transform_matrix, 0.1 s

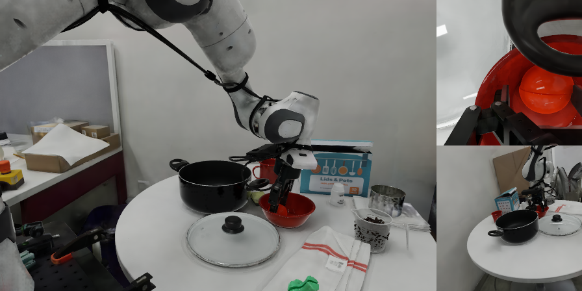R 675 -62 38, -5 16 -98, 98 22 -2, 71. Camera 13 -484 440, 68 69 -26, 71 -70 0
matrix: -0.213 0.976 -0.055 0.675 0.962 0.219 0.164 -0.062 0.172 -0.018 -0.985 0.038; gripper: 0.071

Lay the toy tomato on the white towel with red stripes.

matrix: -0.219 0.975 -0.034 0.686 0.963 0.222 0.153 -0.062 0.157 0.001 -0.988 0.024
